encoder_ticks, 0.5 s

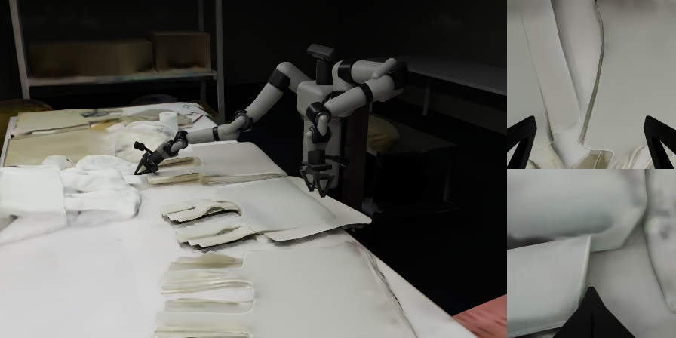R joints -35 -4 43 -47 -33 21 -25, 673 -382 36, 80 -8 -59, -9 -100 1, 0. L joints -99 97 -101 -115 -79 -68 -21, 203 392 186, 2 17 -99, 7 98 17, 89. Camera 937 1751 820, -33 -88 -34, -94 35 0
1655,1997,2540,1511,1676,2288,1759,0,923,3148,894,745,1150,1276,1815,89

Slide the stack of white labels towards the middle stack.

1665,1974,2547,1484,1658,2301,1742,0,923,3148,894,745,1150,1276,1815,90
